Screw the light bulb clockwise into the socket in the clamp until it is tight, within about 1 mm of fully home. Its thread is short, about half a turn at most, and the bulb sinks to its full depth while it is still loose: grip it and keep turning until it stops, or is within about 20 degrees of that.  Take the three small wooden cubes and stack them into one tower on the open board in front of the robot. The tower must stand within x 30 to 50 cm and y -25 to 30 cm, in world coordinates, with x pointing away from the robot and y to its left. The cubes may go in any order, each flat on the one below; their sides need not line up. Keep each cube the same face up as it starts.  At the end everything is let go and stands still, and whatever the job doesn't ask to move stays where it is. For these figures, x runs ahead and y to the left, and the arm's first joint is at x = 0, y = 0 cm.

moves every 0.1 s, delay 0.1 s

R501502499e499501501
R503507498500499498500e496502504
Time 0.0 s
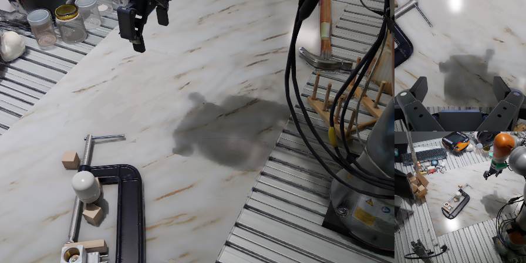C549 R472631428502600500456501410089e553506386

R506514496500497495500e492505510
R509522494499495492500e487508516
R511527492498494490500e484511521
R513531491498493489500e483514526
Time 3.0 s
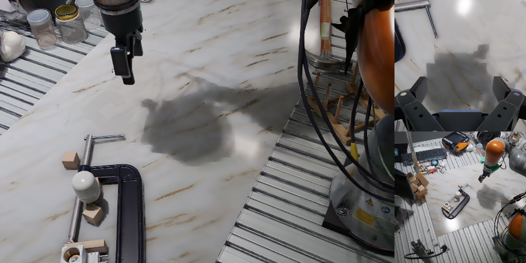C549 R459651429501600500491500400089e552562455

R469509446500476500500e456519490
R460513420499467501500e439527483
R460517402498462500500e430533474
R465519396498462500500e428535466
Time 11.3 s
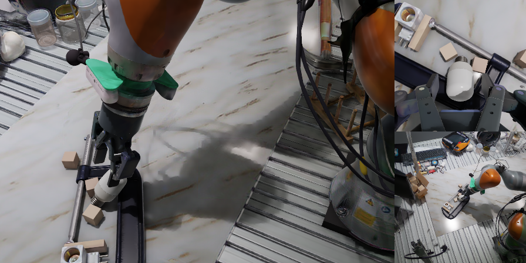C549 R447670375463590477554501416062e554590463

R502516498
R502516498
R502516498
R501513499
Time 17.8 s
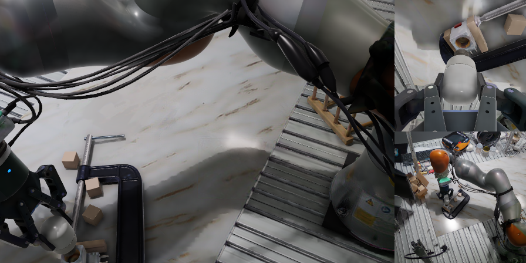C549 R437660337540589480462496408046e489587400

R499503505
R499501503
R499503501
R499504500
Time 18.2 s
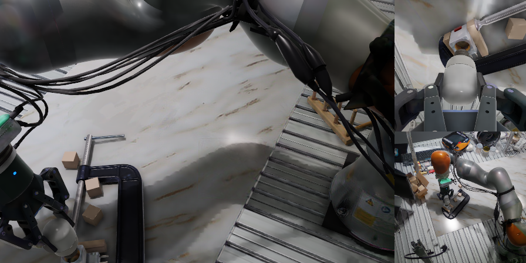C549 R437662337538590480462495408046e490584403

R499504500e502492502
R500504500e502491501
R499502502
R499501500
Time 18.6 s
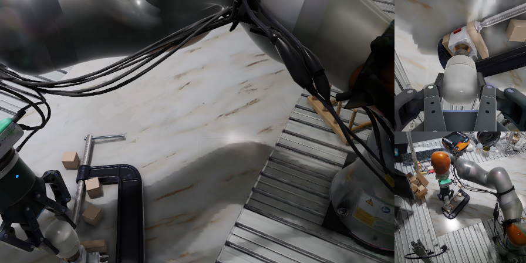C549 R437664338538590479462495408046e491583403

hold
R499501499
R499502499e502493501
R499503500e502492501
R498501502
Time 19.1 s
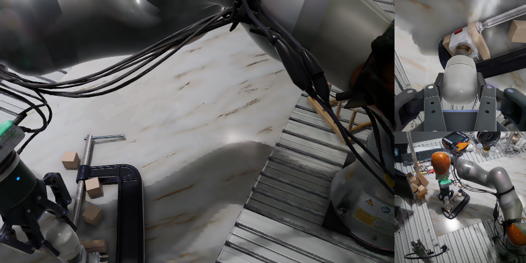C549 R437665337538590479462495408046e491583402

R499501500
R499501498
R499501499
R499502499
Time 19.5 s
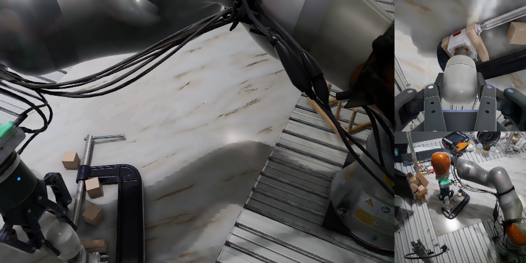C549 R437665338538590480462495408046e491581402

R499503499e501494500
R500502499e502493500
hold
hold
hold
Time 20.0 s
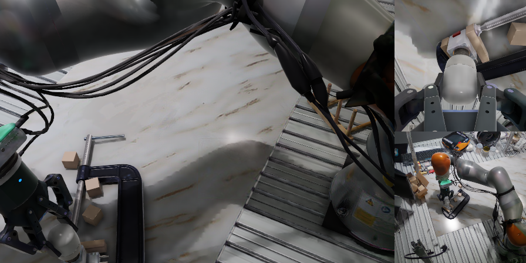C549 R437666338538590480462495408046e491580402

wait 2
R499500499500500501538
R499500499500500501538
R499499500500500501538
R500499501500500500530
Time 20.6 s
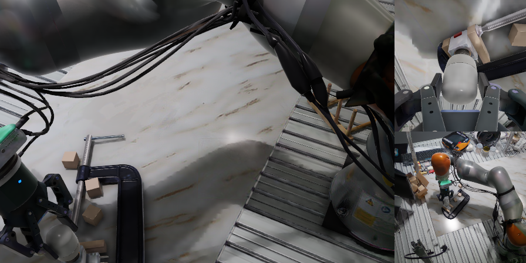C549 R437666337537591480462495408060e491580402

R500493501500500500518
R500487501500500500506
R500489500
R499495500e501492498
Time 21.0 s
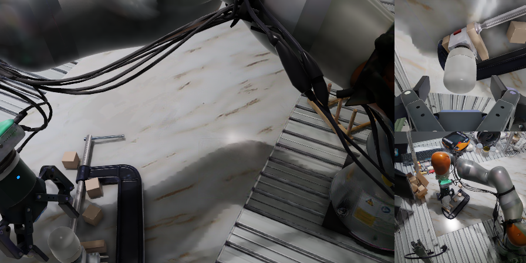C549 R437663337537591480462495408084e491579402

Re501494498
hold
hold
hold
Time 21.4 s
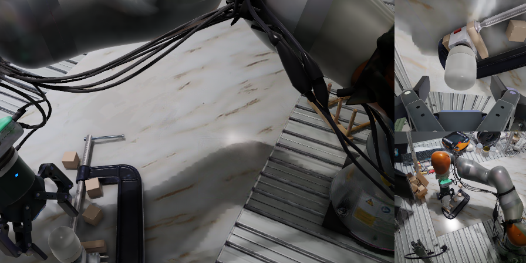C549 R437663337537590480462495408084e491577402

hold
R500501500500499500500e500500501
R502502500499496501500e500501501
R504504501498491502500e500503503
R506506502498486503500e500504504
R507509502497483504500e500506504
